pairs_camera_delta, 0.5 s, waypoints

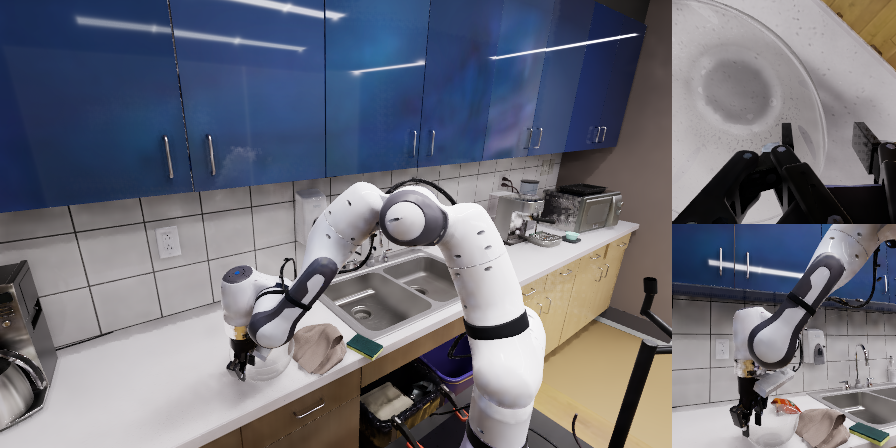R -254 415 922, -7 87 49, -29 45 -85, 48. Camera 758, 0 -95 -30

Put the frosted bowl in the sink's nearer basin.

position x=-5 y=+11 z=+7 rotation rx=-0.1 ry=+0.4 rz=+0.1 grip=-40
